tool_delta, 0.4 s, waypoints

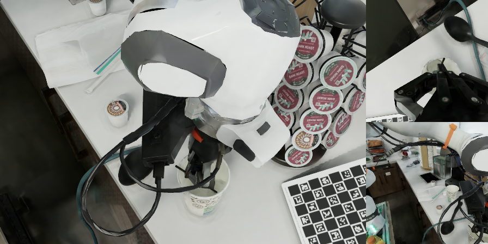R 12 593 303, -20 98 -1, -2 1 100, 2. Camera 719, 0 83 56, 100 1 0

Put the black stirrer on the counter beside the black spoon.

R527502417500501500498
